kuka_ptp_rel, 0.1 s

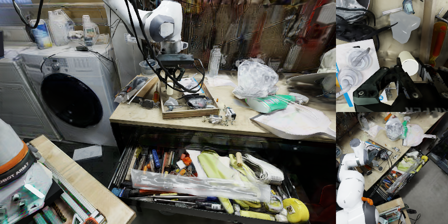R joints -12 24 3 -108 -1 133 -49, 616 -100 61, -3 1 -100, -63 77 2, 33. Camera 35 -515 438, 65 48 -60, 59 -81 -1

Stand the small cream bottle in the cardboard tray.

PTP_REL {A1 -0.02, A2 0.38, A3 0.01, A4 0.12, A5 0.05, A6 0.11, A7 -0.06}
GRIP(0.2)
